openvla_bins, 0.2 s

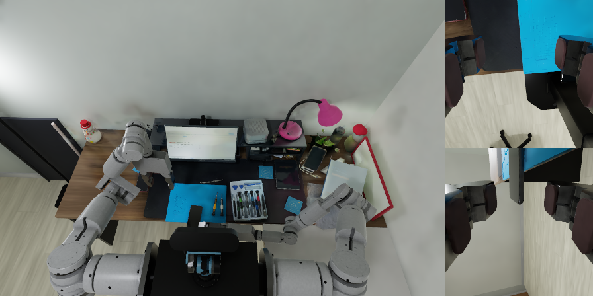R -104 423 1306, -94 0 33, 26 60 76, 68. L -302 182 1239, -1 57 82, 99 14 -9, 97. Camera 1334, 1 -57 -82

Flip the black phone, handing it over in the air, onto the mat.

122 128 130 128 128 128 173 128 128 128 128 128 128 238
